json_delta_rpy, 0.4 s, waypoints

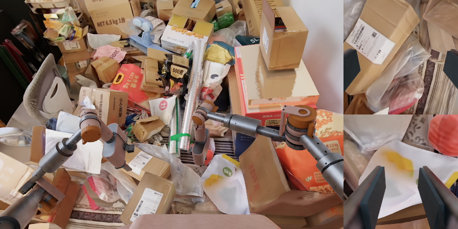R 503 -98 188, -6 -14 -99, 94 -33 -1, 29. L 440 226 313, 3 -25 -97, -100 -9 0, 78. Camera 8 24 1074, 67 3 -74, 1 -100 -2

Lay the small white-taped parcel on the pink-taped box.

{"right": {"position": {"x": -17.0, "y": 18.7, "z": -2.9}, "rotation": {"roll": 0.5, "pitch": -8.3, "yaw": -3.8}, "grip": 0.36}, "left": {"position": {"x": 0.0, "y": -0.1, "z": 0.0}}}
